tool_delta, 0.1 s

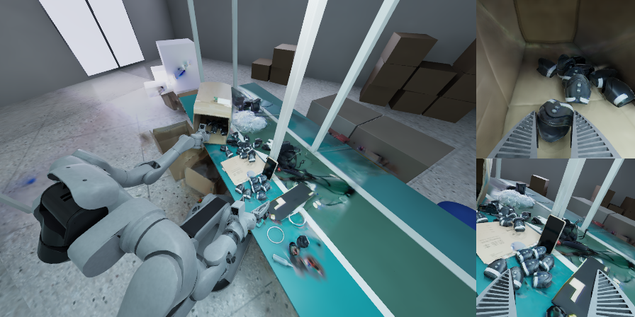R 89 685 361, 45 40 80, 89 -31 -35, 119. L -259 801 1030, 0 50 86, 98 15 -9, 52. Camera 871, 1 73 68, 100 -1 0

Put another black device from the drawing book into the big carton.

L511498512500501500497
